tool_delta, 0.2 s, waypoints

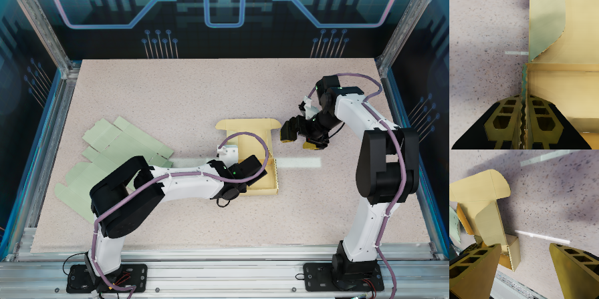R 212 876 535, -43 90 5, 90 43 -2, 70. L 9 921 445, -2 82 57, 100 1 3, 6. Camera 951, 0 86 50, 100 0 0

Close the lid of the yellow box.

R504476503525492497515 L500500500500500500498
